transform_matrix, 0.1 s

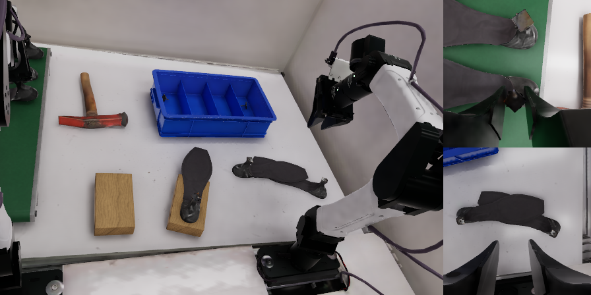R 270 -380 205, 47 -8 -88, -16 -99 0, 36. L 476 309 105, 74 -4 -67, 9 -98 15, 21. Camera -267 192 715, 61 -39 -69, -25 -92 30
right matrix: 0.866 -0.165 0.473 0.270 -0.145 -0.986 -0.078 -0.380 0.479 -0.001 -0.878 0.205; gripper: 0.036
left matrix: 0.664 0.087 0.743 0.476 0.170 -0.985 -0.037 0.309 0.728 0.151 -0.669 0.105; gripper: 0.021

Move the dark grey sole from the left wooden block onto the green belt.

left matrix: 0.672 0.084 0.735 0.476 0.171 -0.984 -0.044 0.307 0.720 0.155 -0.676 0.098; gripper: 0.000
